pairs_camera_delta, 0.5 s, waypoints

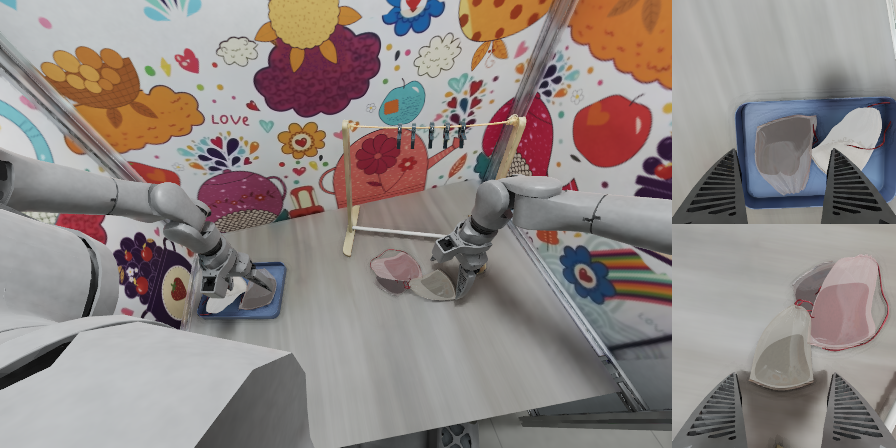R 324 154 796, -2 63 77, -32 -74 59, 119. L -261 194 830, 14 58 80, -99 2 16, 118. Base. Head 15 55. Camera 818, -14 -59 -80

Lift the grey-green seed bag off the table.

R: position x=+2 y=+22 z=+23 rotation rx=-0.1 ry=+0.5 rz=+0.1 | L: position x=+0 y=+0 z=+0 grip=+1 | head pan=+0.0 tilt=-0.1
